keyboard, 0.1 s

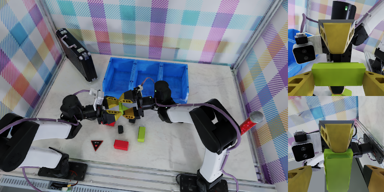R -79 636 379, -98 4 -17, 8 96 -25, 72. L -93 639 376, 99 -1 16, 15 -28 -95, 63. Camera 833, 2 82 57, 100 -2 0

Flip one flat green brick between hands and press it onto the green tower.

R> x33 L> x7
